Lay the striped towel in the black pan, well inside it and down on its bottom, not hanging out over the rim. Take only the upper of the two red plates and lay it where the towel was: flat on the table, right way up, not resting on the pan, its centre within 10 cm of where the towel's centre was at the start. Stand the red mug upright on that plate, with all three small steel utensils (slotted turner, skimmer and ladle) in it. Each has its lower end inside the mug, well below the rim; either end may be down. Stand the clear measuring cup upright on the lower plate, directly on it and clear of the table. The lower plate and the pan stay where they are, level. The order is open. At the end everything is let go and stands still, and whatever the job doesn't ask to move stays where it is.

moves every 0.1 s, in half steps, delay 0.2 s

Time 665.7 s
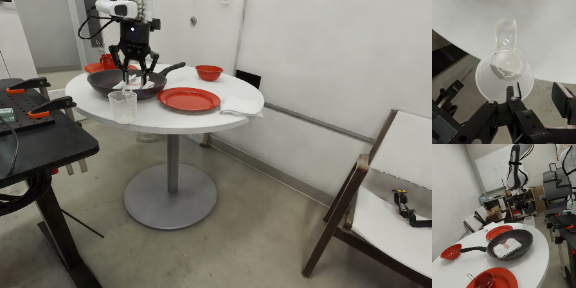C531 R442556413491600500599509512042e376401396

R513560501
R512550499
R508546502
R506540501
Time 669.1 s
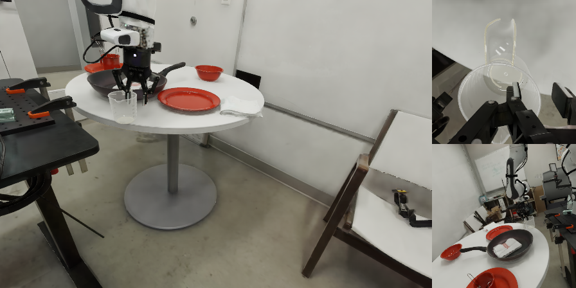C531 R442570413491600499599509512042e385410406

R496500498
R496500498
R495500496
R496500498500500500460
R496500498500500500460
R496500498500500500462
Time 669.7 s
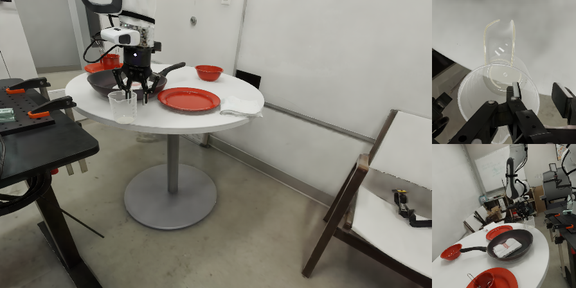C531 R442569413491600499599509512038e384409406

R497500499500500500472
R499500498500500500481
R500500500500500500490
hold
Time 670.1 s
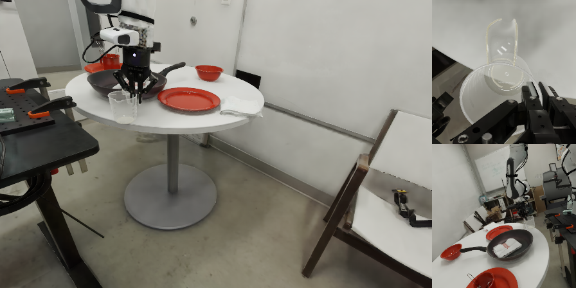C531 R442570413491600499599509512004e384409406

hold
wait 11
R500470500
R500438500
R517412522
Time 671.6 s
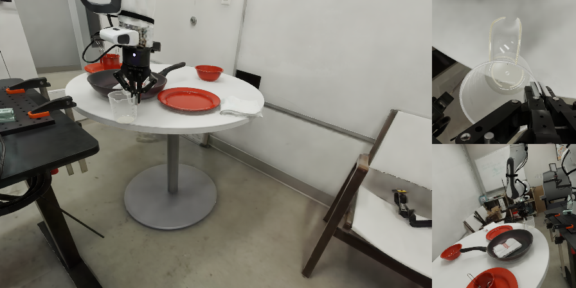C531 R442569412491600499599509512004e383408405

R528398549
R541420569
R552446578
R563474576
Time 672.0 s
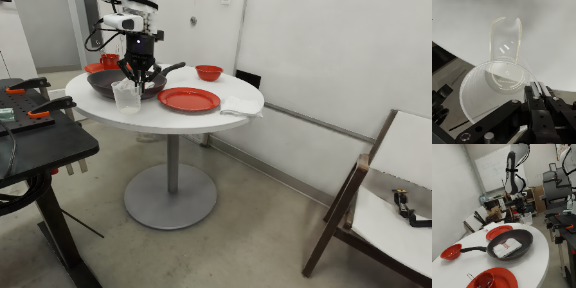C531 R446558417492600499599508514004e379405403

R550494550496504501496
R556506552494504502496
R558514558492504503496
R568514570492504503496
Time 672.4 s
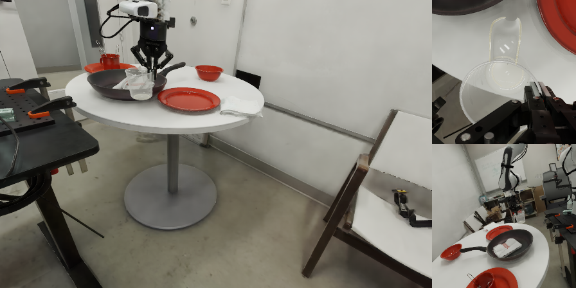C531 R453553426492600501599507513004e379405403

R558514558494504502496
R562516560495504503496
R563516562497504502496
R570514573498504504496
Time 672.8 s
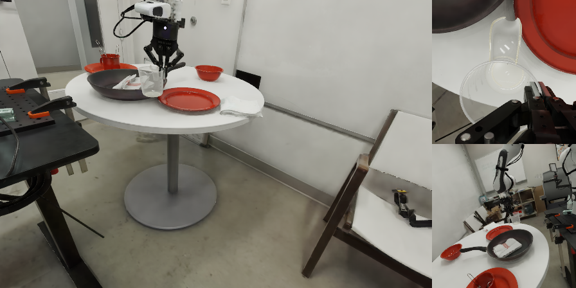C531 R461553435493600499599507514004e381409409

R557514560498506504496
R559514564498506504496
R562516567498506504496
R570516576498506504496
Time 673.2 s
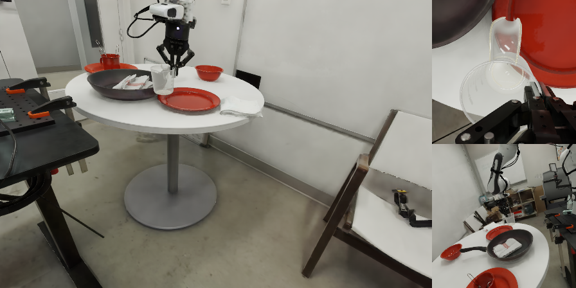C531 R468553443493600499599507514004e385415414

R557516563498504504496
R560520565
R563522569498504504496
R568522577499506503496
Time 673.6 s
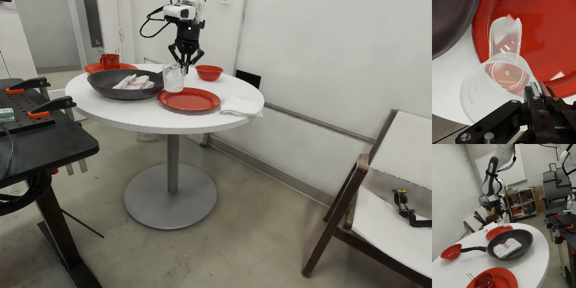C531 R476553451493600499599508514004e388421418

R554520563499506503496
R547538555498506504496
R539550548498504504496
R537556545498504504496
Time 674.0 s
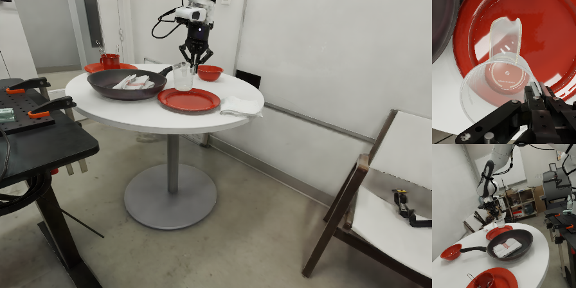C531 R484553460493600499599507514004e392428422

R530552538499504503496
R522550529501506504496
R512544521501506504496
R508540516501506504496
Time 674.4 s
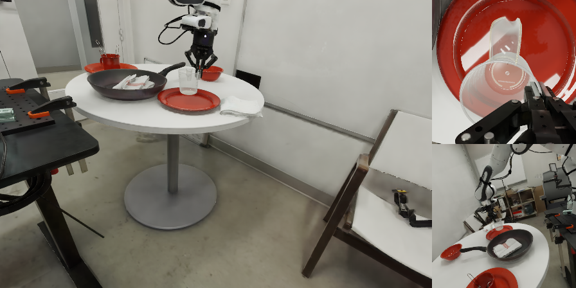C531 R488559464493600498599507514004e396434424

R504534514501504504496
R503532515501504504496
R503532515
R503532515
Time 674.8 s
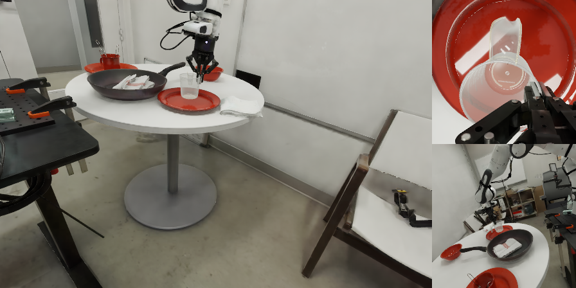C531 R488563464492600498599508514004e397438425

R503532512
R503526512
R503522512
R504516514
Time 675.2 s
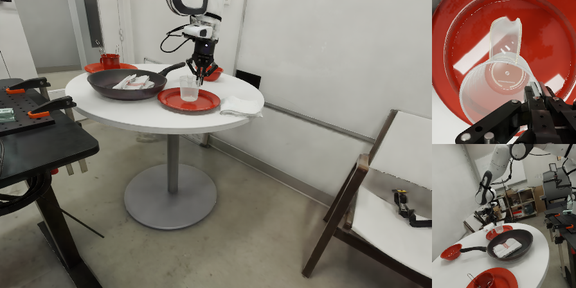C531 R488565464492600498599509514004e398439425

R504514514
R504514514
R502514513
R502514511
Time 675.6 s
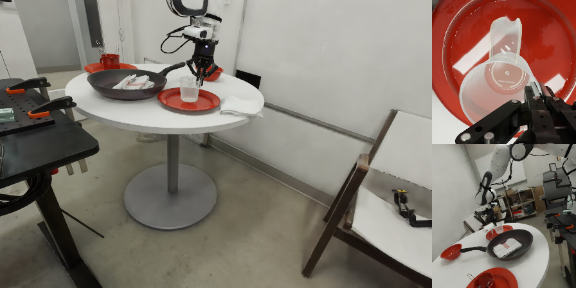C531 R489566464492600498599509514004e399440426

R502510506
R499506503
hold
hold
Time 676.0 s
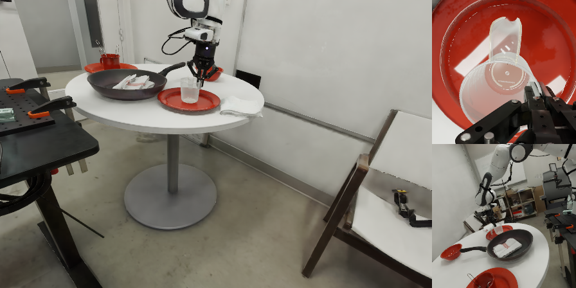C531 R489567466491600499599509512004e399442426

hold
hold
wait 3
R497502499500500500538
R497502499500500500538
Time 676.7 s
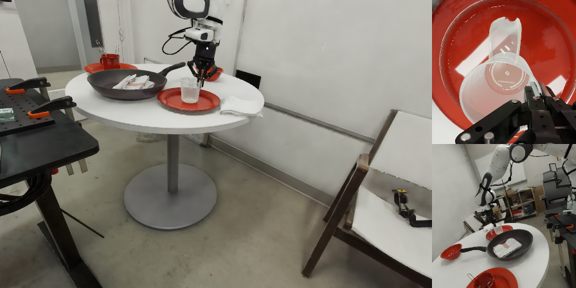C531 R489567466491600499599509512004e400442426

R499502498499500498536
R503496498499500498527
R506492498501500497518
R506490498501500497509
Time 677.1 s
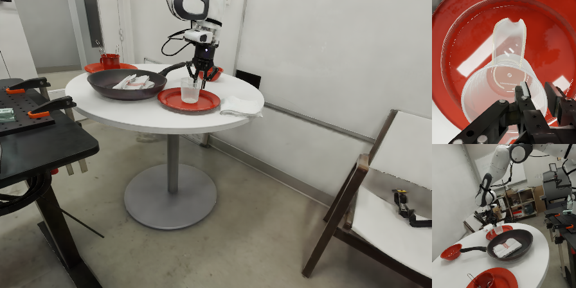C531 R488569466490599499599510512033e400443426

R506490498
R504490499
R502492499
R500494500
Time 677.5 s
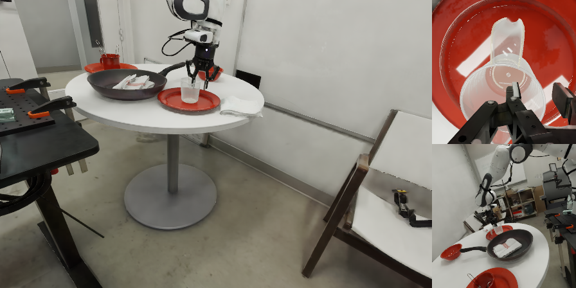C531 R489568466491600499599509512042e400443426

R497496499
R496498498
R496498498
R496500498
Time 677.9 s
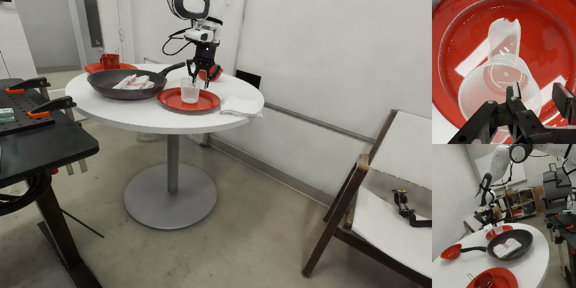C531 R489568466491600499599509512042e399442426

R495500496
R495466496
R497432495
R488396493
R477372487
R451360470
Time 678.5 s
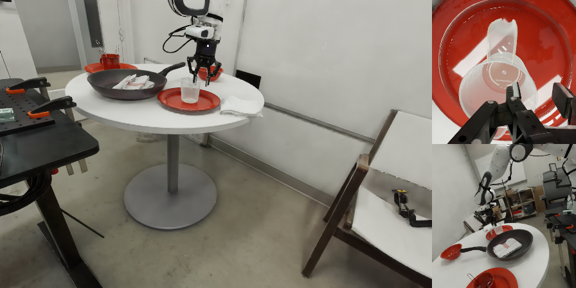C531 R491562466493600500599507512042e397438425

R432358456496500505500
R417360447496500505500
R409362443497500507500
R405364441497500507500
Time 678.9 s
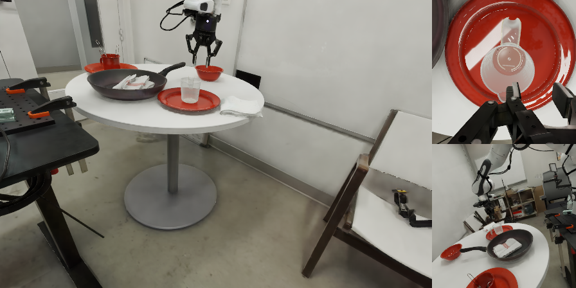C531 R487541463494600500599506512042e390425420

R405364441497500507500
R427402455
R448442469
R469478479
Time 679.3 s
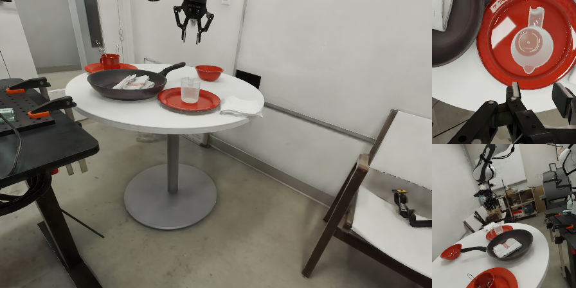C531 R476522457492600499599508512042e381411412

R486498483
R494504487494498502500
R499500491
R502496496
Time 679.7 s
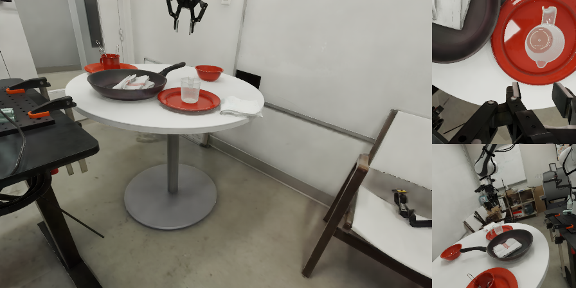C531 R472519455491600500599509512042e378407407

R503496498
R503496501
R504494502
R504494502
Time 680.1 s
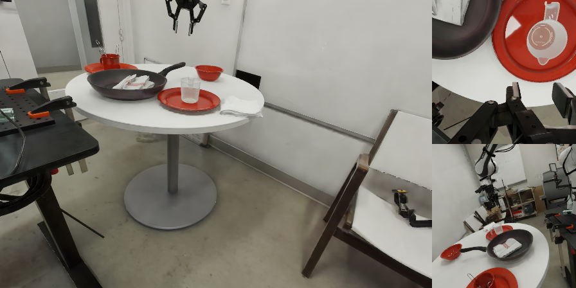C531 R472520454491600499599509512042e378407407

R504494502
R504496502
R503498501
R504500499
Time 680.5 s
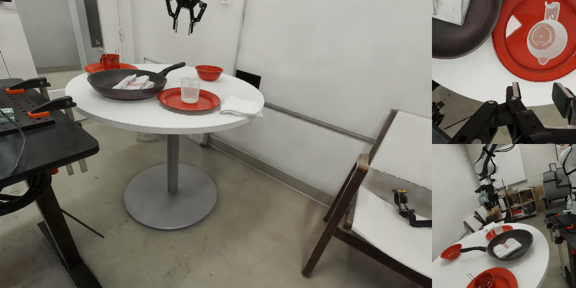C531 R472519455491600498599509512042e378407407

hold
R503502498
R502504499
hold
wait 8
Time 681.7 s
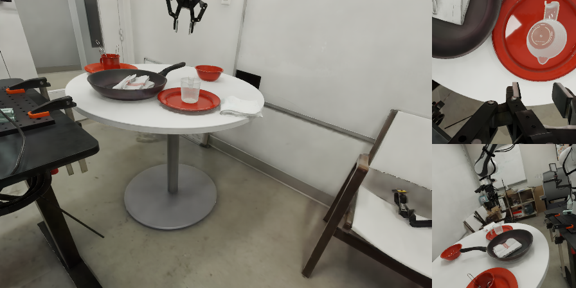C531 R472519454490600498599510512042e378407407

hold
hold
hold
hold
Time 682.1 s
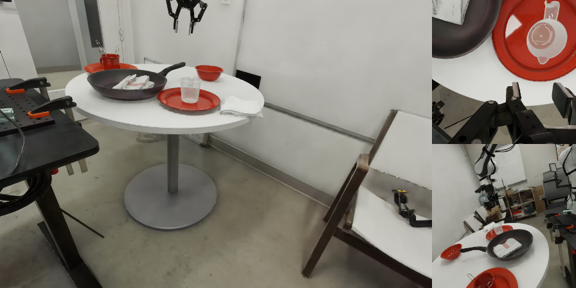C531 R472519454491600498599510512042e378407407

hold
hold
hold
hold
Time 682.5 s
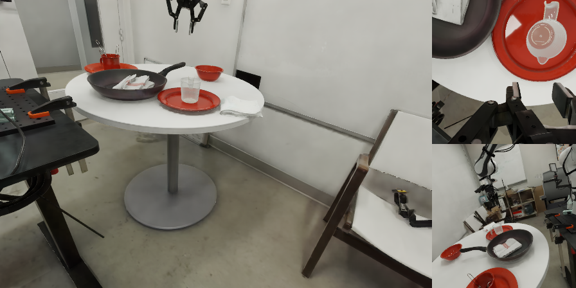C531 R472519454491600498599510512042e378407407

hold
hold
hold
hold
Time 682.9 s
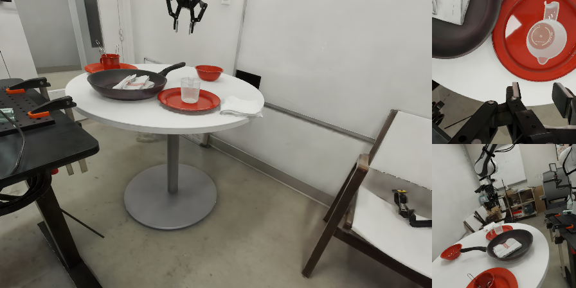C531 R472519454491600498599510512042e378407407

done
